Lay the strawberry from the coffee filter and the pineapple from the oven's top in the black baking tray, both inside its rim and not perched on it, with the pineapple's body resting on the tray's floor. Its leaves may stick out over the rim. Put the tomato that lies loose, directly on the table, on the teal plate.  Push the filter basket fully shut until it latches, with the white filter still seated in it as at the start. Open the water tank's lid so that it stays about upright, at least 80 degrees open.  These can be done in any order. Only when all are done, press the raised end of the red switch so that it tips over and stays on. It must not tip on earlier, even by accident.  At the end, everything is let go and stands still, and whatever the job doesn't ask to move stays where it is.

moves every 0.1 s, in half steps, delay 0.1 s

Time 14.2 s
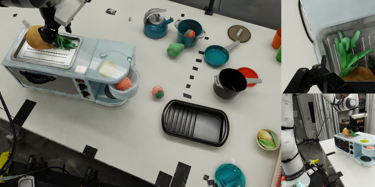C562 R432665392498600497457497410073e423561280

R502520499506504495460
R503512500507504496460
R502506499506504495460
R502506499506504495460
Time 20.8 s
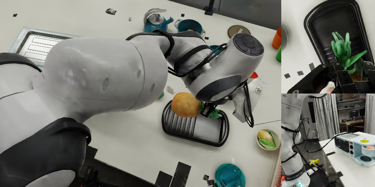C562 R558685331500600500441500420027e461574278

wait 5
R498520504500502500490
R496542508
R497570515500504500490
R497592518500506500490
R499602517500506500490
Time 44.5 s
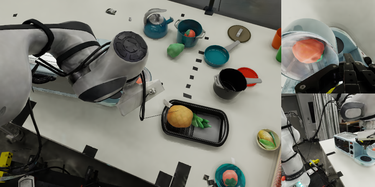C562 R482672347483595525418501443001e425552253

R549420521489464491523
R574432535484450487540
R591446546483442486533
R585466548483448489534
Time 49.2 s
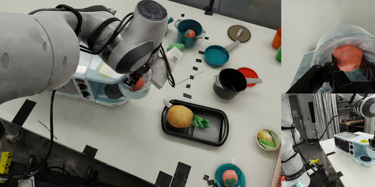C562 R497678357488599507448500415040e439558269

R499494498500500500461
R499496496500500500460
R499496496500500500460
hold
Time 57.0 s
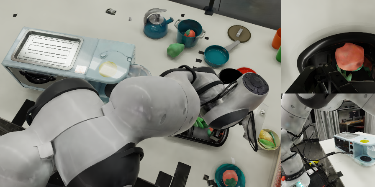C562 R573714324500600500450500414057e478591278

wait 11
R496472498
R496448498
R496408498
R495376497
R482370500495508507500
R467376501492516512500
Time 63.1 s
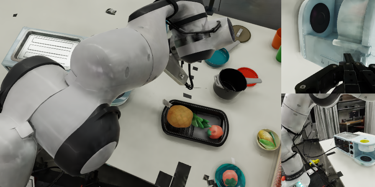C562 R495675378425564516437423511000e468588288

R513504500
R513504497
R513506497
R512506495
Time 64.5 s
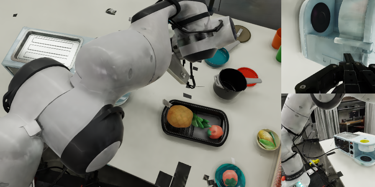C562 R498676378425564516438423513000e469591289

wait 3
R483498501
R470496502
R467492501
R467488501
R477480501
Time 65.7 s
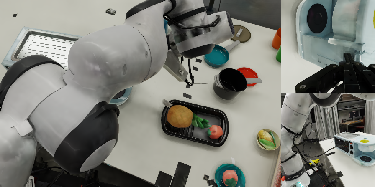C562 R496672378426565515436424513000e467588289

R468470506
R471470509
R473470512
R476468518
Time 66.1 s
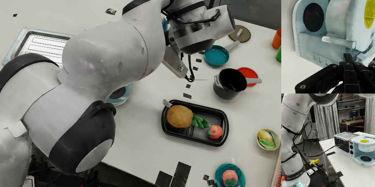C562 R495668379426566515435425513000e466586288

R477464525
R479462534
R481462540501500507500
R483470545501498507500
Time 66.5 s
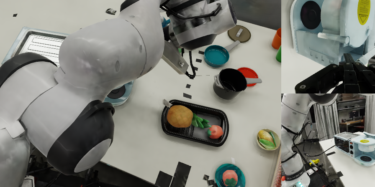C562 R494664381426566515435425513000e466586288

R496482551
R508494550
R513502549
R514506538504502505500
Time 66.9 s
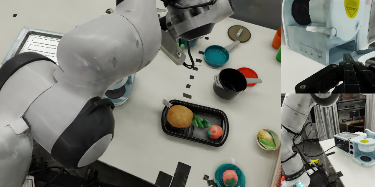C562 R493661386426566514435425513000e466588290

R510508528504502505500
R507506520504502505500
R504502517
R503500516
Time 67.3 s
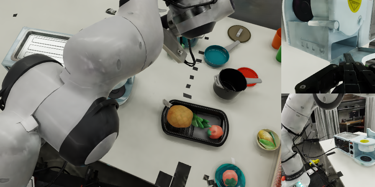C562 R494662388426566514435425513001e467591292

R503500516
R502500514
R501502510
R501500504
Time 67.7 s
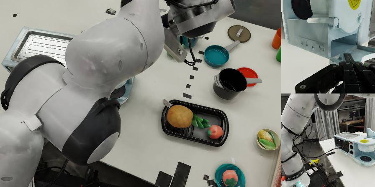C562 R494662389425565515437424513001e468593292

hold
hold
R500496497
hold
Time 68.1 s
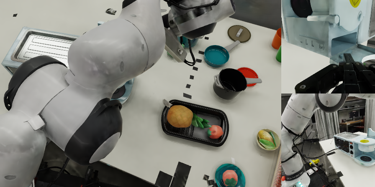C562 R494662390425564516437423512000e468593292

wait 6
R500494479
R503490461499502498500
R487486438499506490500
R469484419502510480500
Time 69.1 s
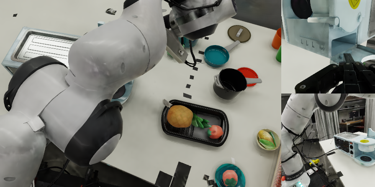C562 R495661387425564516438423514001e467589290

R441484408504516468500
R434488409504516465500
R406496388501520457500
R407520387497516466500
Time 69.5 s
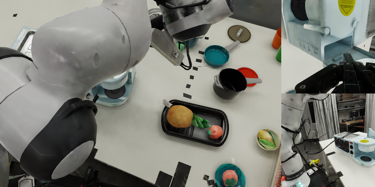C562 R491654383436572525429431516001e456573281

R389536366496520459500
R410546377496514467500
R403530370501520455500
R394510365504526442500
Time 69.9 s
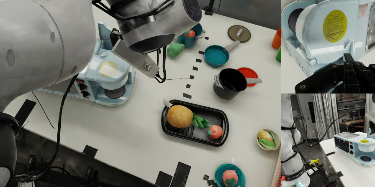C562 R477657370448581529423442524001e437558265

R377498358506532430500
R359492367505532425500
R353494375502532425500
R384498399503526435500
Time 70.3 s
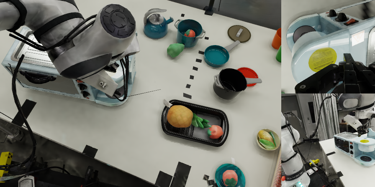C562 R458658357478591534414466537001e414552245

R423498424503520445500
R469494450505512462500
R501492473505508475500
R517490489506504485500
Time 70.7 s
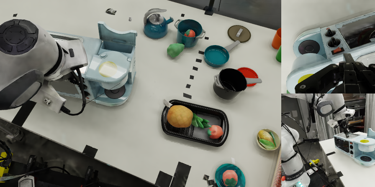C562 R445659348499594535412483544001e396555229

R520490499505500490500
R515490503504498492500
R517490504504498492500
R513492502504498492500
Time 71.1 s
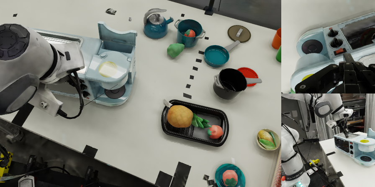C562 R447658347502593536412485545001e395556227

R508494501
R504496499
hold
hold
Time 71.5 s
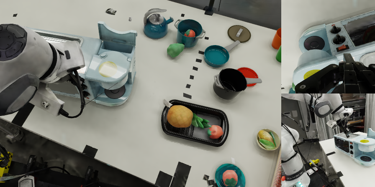C562 R448658347504593537411487544001e394556226

hold
R496500501
R496500501
R496500501
R496500501
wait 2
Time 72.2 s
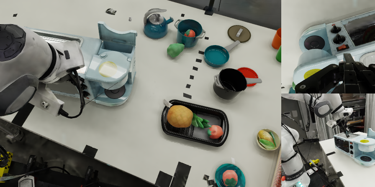C562 R448657347504593537411487544001e394556226

hold
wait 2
R500526497
R499550496
R500578494
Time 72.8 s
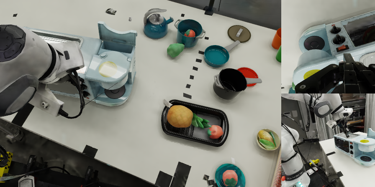C562 R448659347505593537411487544001e395555227

R499598496
R500594503
R502582512
R504554523
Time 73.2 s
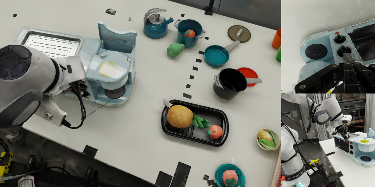C562 R448671345506593536411488545001e400553231

R506534535
R503518537
R499506540
R497504539
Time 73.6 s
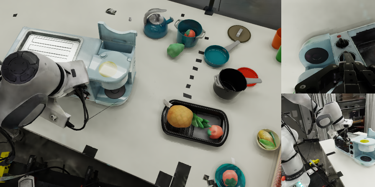C562 R448675347505593536412488545001e404552237

R494502539
R493504538
R490504537
R491506536
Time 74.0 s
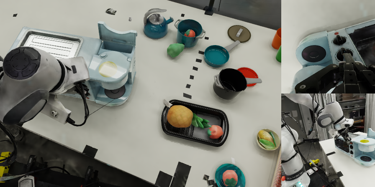C562 R447675350505593537411487544001e405552239

R491506536
R495506531
R498506525
R500504521
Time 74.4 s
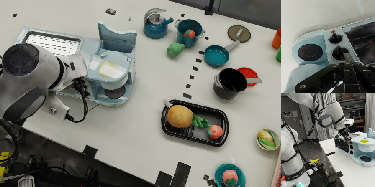C562 R446675352504593537411487544001e406552241

R503504519
R504502517
R506500516
R507498512
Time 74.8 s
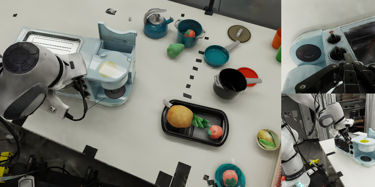C562 R445675353504593536411487544001e406551242

R508498506
R510494505
R508494506
R508492506
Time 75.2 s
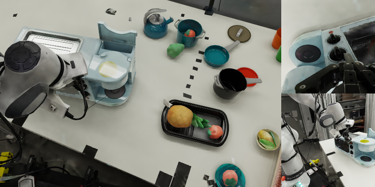C562 R445676353504593536411486544001e406551243

R508492506
R508492506
R508492506
R508492506
R508492506
R505486488
R504480468
R503464453502502499519
R502446438502502499519
R502414428500500500540
R498390420498500501540
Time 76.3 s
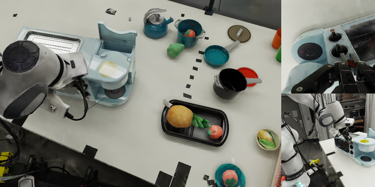C562 R447671352504593537412486545021e403553237

R495396423498498501540
R490412430500500500540
R485448442498500501540
R483478452497500503540
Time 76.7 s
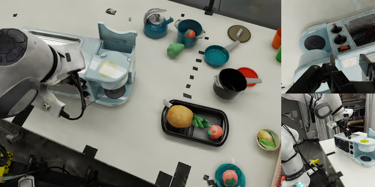C562 R449656347505592538412487545056e395556225

R482500457495498504533
R485510463495498504524
R486512465495498504516
R484512466495498504507
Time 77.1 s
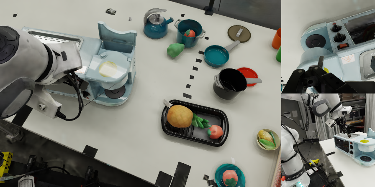C562 R448655345505592538412487545089e392557222

R487508472
R488502479
R489498491
R492498496
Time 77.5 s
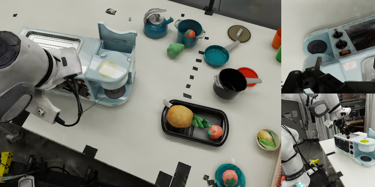C562 R447656341504593536412486546088e391558220

R494498502
R498500504
R501502504
R501502504
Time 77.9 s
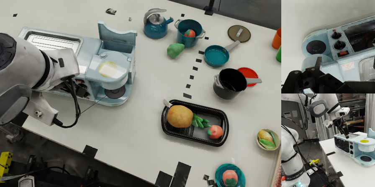C562 R446656341504593537411486544088e391559218

R501502504
R501502504
R501502504
R501502504
R501502504
R501500504
R502498506
R502498506
R502496506
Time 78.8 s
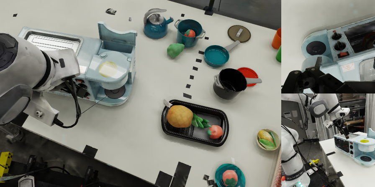C562 R446657341504593536411486544088e391559218

R503496503
R503498503
hold
hold
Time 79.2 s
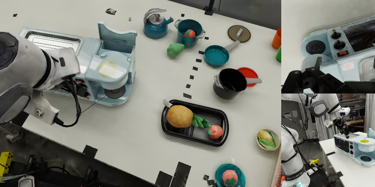C562 R446656341504593536411486544088e391559219

hold
hold
hold
hold
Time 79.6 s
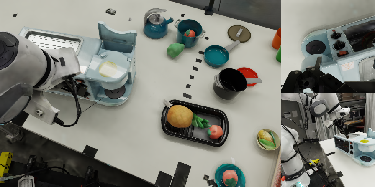C562 R446656341504593536411486544088e392559219

hold
hold
hold
hold
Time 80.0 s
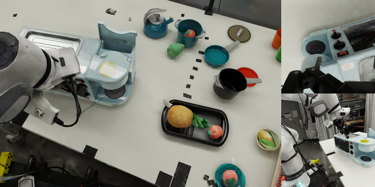C562 R446656341504593536411486544088e392559219

hold
hold
hold
hold
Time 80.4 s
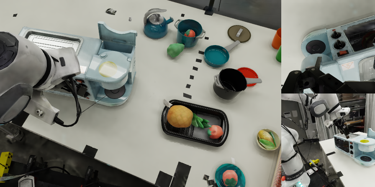C562 R446656342504593537411486544088e392559219

done
